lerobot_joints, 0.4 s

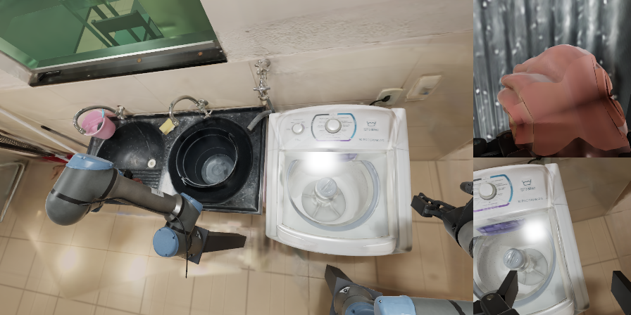R joints -72 -53 -112 -76 83 15, 369 -434 437, 50 2 -87, 0 -100 -2, 87. L joints -8 -116 -117 -41 100 158, 157 863 -23, -18 -4 -98, -96 -22 18, 72. Camera 192 -156 1120, 23 35 -91, 30 -91 -28
{"right_j1.pos": -72.3, "right_j2.pos": -52.8, "right_j3.pos": -111.7, "right_j4.pos": -76.3, "right_j5.pos": 82.7, "right_j6.pos": 15.1, "right_grip.pos": 99, "left_j1.pos": -8.3, "left_j2.pos": -115.6, "left_j3.pos": -117.2, "left_j4.pos": -40.7, "left_j5.pos": 99.7, "left_j6.pos": 157.5, "left_grip.pos": 82}

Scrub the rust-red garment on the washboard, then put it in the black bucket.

{"right_j1.pos": -72.3, "right_j2.pos": -52.8, "right_j3.pos": -111.7, "right_j4.pos": -76.3, "right_j5.pos": 82.7, "right_j6.pos": 15.1, "right_grip.pos": 100, "left_j1.pos": -7.7, "left_j2.pos": -115.2, "left_j3.pos": -117.8, "left_j4.pos": -40.8, "left_j5.pos": 99.9, "left_j6.pos": 158.0, "left_grip.pos": 37}
